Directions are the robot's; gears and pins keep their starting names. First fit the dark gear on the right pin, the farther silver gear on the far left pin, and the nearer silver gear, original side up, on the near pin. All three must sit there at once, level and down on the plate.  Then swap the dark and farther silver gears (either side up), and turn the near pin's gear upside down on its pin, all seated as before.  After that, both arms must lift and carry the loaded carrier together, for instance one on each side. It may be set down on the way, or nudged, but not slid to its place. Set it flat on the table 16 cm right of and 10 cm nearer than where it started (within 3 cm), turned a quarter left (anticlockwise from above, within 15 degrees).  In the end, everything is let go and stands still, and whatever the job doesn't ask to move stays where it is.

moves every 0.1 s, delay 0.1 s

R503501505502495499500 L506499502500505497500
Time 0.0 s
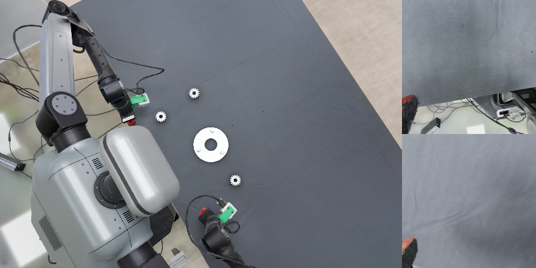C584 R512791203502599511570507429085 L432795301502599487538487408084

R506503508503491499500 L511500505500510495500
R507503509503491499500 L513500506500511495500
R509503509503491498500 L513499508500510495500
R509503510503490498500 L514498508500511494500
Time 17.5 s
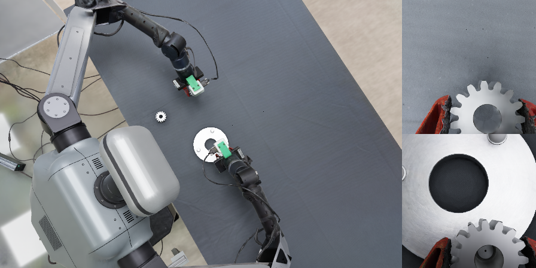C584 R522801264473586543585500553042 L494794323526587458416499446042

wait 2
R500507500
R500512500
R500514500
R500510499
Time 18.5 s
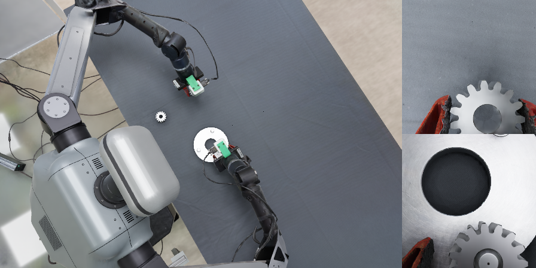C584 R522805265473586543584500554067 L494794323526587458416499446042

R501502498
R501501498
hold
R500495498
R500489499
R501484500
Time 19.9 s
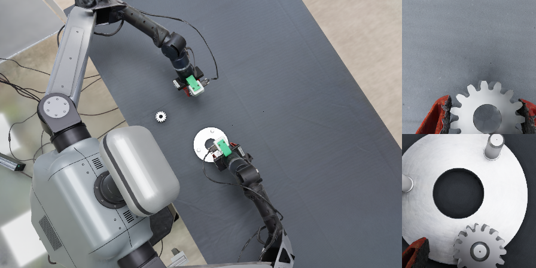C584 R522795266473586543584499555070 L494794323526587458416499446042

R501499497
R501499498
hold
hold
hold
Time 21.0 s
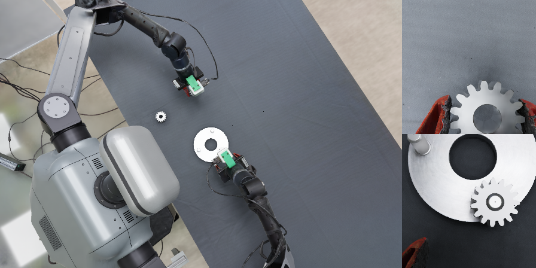C584 R526794253472586542583500556070 L494794323526587458416499446042

R516493458
R507496482
R501498497
R499499503
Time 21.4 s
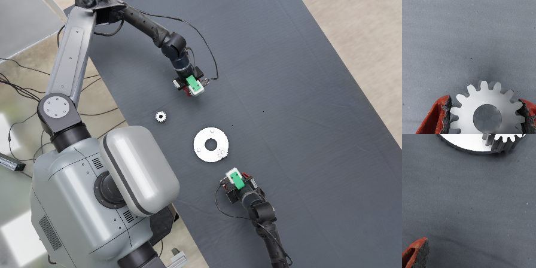C584 R532792238474587541585500553070 L494794323526587458416499446042

R499499503
R499499502
R499500502
hold
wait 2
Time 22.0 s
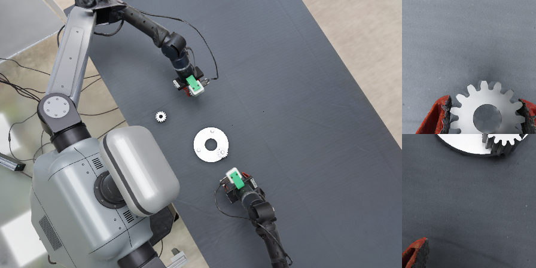C584 R532791238474587542585500553070 L494794323526587458416499446042

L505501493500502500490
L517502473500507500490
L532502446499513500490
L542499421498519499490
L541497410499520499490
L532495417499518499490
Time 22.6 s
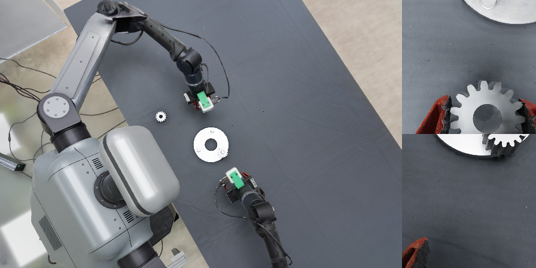C584 R531791238474587542585500553070 L505795304519587455409499460042

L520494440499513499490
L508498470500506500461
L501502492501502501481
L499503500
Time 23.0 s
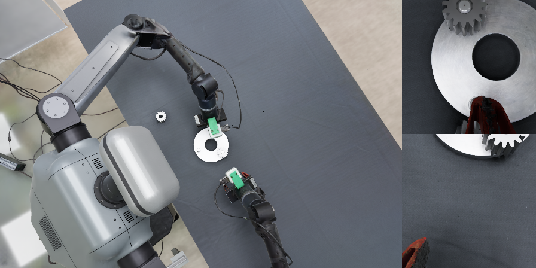C584 R531791238473587542585500553070 L512792284513586451404500473000

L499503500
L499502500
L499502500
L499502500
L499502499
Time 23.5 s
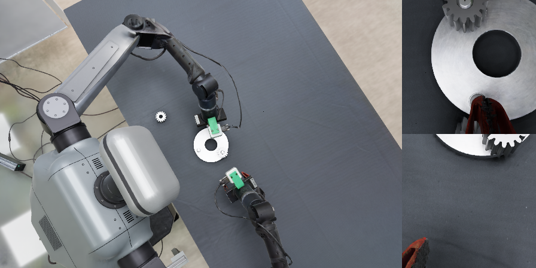C584 R531791238473587542585500553070 L511792285513587452404500473000

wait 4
L499496505500500500540
L498493509500500500540
L497491512500500500540
L497490516500499500538
L496490516500499500525
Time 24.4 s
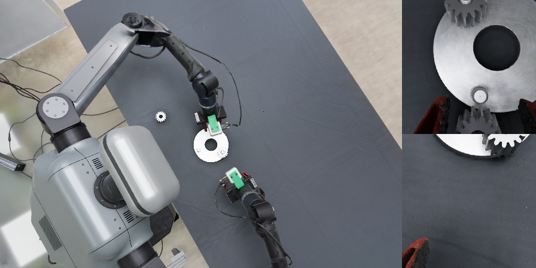C584 R531791238473587542585500553070 L511791287513587452403500474051

L496490516500499500510
L496490515
L496490514
L496490514
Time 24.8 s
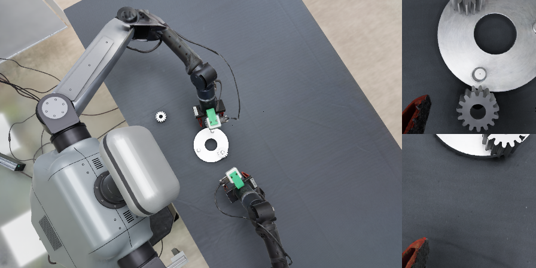C584 R531791238473587542585500553070 L510787292513587452404499474068

L496490515
L496490515
L496490515
L496490515
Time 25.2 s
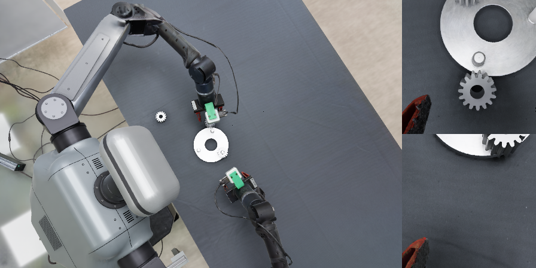C584 R531791238473587542585500553070 L509784297513587452404499474068

L496490515
L496490515
L497490514
L498494509
